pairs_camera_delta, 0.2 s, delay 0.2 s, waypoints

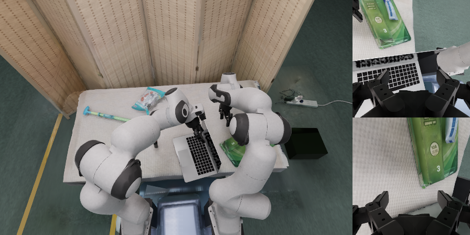R 316 29 1304, 6 84 54, 24 51 -83, 85. L 146 101 1094, 52 68 52, 2 60 -80, 85. Camera 1254, -2 -52 -85

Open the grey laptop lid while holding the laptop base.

R: position x=-2 y=-1 z=+2 rotation rx=+0.4 ry=+0.3 rz=+0.0 | L: position x=-16 y=+4 z=-3 rotation rx=-0.5 ry=-1.5 rz=+1.3
